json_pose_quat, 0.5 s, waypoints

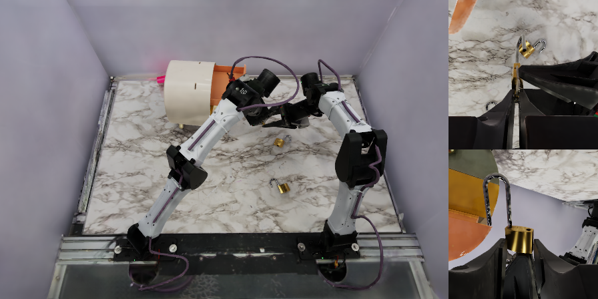R 399 -108 176, 7 72 -69, -94 -18 -28, 31. L 391 -88 197, 49 -22 -84, 34 -85 42, 5. Camera -154 49 962, 49 -1 -87, -1 -100 0
{"right": {"position": [0.399, -0.108, 0.176], "rotation": [0.339, -0.740, 0.545, 0.201], "gripper": 0.031}, "left": {"position": [0.391, -0.088, 0.197], "rotation": [0.170, 0.935, 0.220, 0.222], "gripper": 0.005}}

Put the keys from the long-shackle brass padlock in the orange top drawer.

{"right": {"position": [0.399, -0.108, 0.177], "rotation": [0.346, -0.737, 0.542, 0.209], "gripper": 0.000}, "left": {"position": [0.390, -0.080, 0.202], "rotation": [0.154, 0.932, 0.227, 0.238], "gripper": 0.000}}
